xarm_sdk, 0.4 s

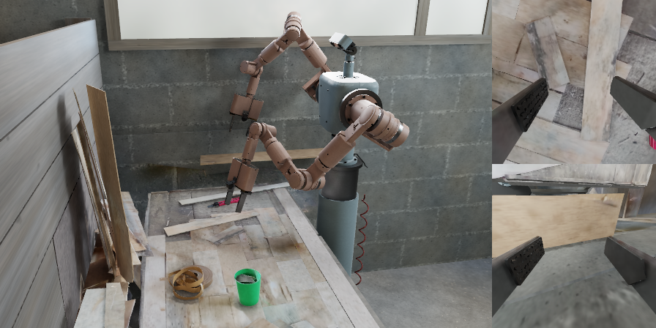R 418 -400 249, 29 1 -96, 96 2 29, 82. L 487 130 87, 30 15 -94, 43 -90 -1, 82. Camera 600 1777 870, -9 -93 -34, -100 10 0
right.set_servo_cartesian([417.9, -400.5, 248.5, 163.1, -0.2, 91.0])
right.set_gripper_position(850)
left.set_servo_cartesian([487.0, 130.3, 86.9, -179.7, -19.3, 25.4])
left.set_gripper_position(850)

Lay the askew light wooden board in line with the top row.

right.set_servo_cartesian([417.9, -400.5, 248.5, 163.1, -0.2, 90.8])
left.set_servo_cartesian([443.5, 62.1, 51.1, -180.2, -20.5, 21.5])
